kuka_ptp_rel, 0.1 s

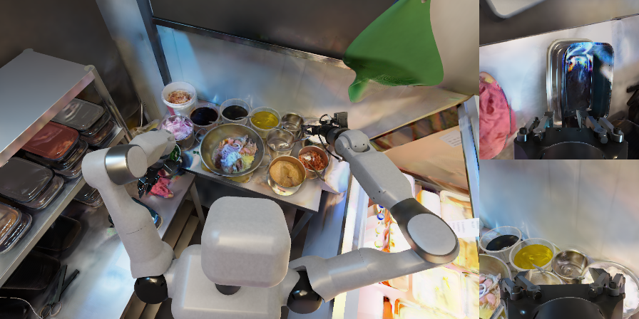R joints -85 -35 52 96 122 -26 0, 654 -308 314, 78 25 -58, 29 -96 -1, 88. L joints 95 75 -29 -99 -46 -16 72, 342 403 139, -39 40 -83, -75 39 53, 35. Camera -89 -17 1141, 54 1 -84, 6 -100 2

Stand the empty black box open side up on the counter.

L: PTP_REL {A1 -0.09, A2 -0.10, A3 0.02, A4 -0.12, A5 0.05, A6 0.09, A7 -0.08}
L: GRIP(34.7)
